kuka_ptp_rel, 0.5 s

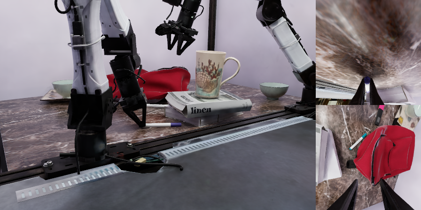R joints 55 126 136 -80 8 -49, 319 -29 209, 30 20 -93, 94 13 33, 49. L joints -42 85 40 -40 17 -104, 139 207 16, -14 -27 -95, 88 -48 1, 11. Camera -552 563 269, 83 -49 -25, -51 -86 -1

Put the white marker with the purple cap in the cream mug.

R: PTP_REL {A1 -1.11, A2 2.44, A3 2.54, A4 -0.46, A5 0.00, A6 -2.85}
R: GRIP(50.1)
L: PTP_REL {A1 -0.03, A2 0.00, A3 0.00, A4 0.03, A5 -0.01, A6 -0.09}
L: GRIP(6.5)
